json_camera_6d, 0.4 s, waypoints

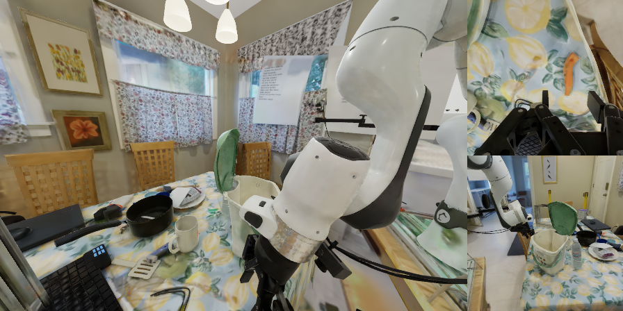R 34 295 288, -34 90 29, 26 38 -89, 53. Camera 483, 3 -96 -27
{"arm": {"position": [0.034, 0.295, 0.288], "rotation": [0.905, 0.228, 0.359, 0.255, 0.383, -0.888], "gripper": 0.053}}

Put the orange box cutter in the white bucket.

{"arm": {"position": [0.023, 0.329, 0.285], "rotation": [0.896, 0.244, 0.372, 0.267, 0.373, -0.889], "gripper": 0.052}}
